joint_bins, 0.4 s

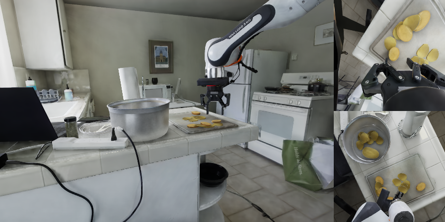R joints 1 18 -8 -106 2 121 66, 613 -71 48, -4 1 -100, 96 26 -4, 69. Camera 219 692 243, 67 -71 -21, -73 -68 -3

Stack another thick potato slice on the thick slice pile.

130 123 128 121 127 129 134 202
